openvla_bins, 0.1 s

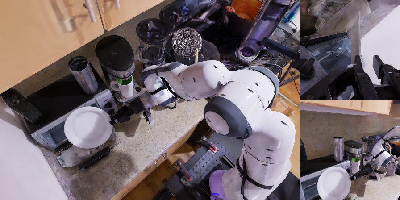R -181 101 929, -86 51 2, 18 33 -92, 26. Camera 1006, 0 -46 -89

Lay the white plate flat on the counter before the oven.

128 128 128 128 128 128 6
